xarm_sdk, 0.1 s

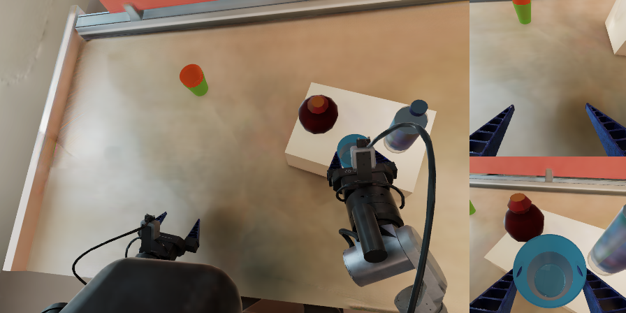R 413 -245 218, 86 13 -50, 15 -99 0, 74. L 252 209 123, 82 -14 -55, -15 -99 3, 103. Camera 159 -167 993, 29 25 -92, 7 -97 -24
right.set_servo_cartesian([412.7, -244.8, 218.3, 179.6, -59.8, 8.8])
right.set_gripper_position(611)
left.set_servo_cartesian([251.6, 208.7, 122.7, 176.5, -56.5, -5.7])
left.set_gripper_position(850)

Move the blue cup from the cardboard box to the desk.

right.set_servo_cartesian([408.5, -242.7, 222.2, 180.6, -60.1, 7.2])
right.set_gripper_position(554)
